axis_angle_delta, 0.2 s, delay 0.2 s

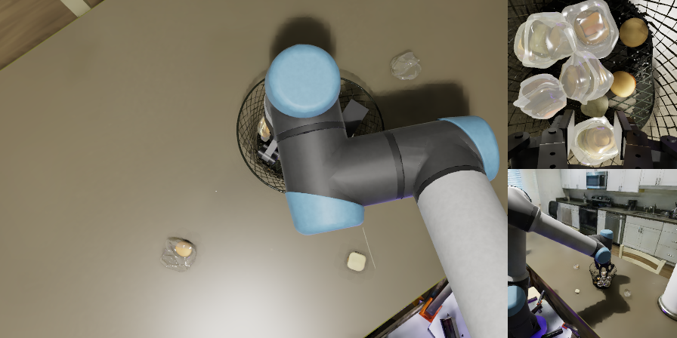R 530 -86 47, 1 -1 -100, -38 92 -1, 33. Camera 412 60 1004, 10 -7 -99, -57 -82 0

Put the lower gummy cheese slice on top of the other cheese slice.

position: -0.2 0.0 -1.1; rotation: 0.33 0.89 -0.32 0.2; gripper: 3.3
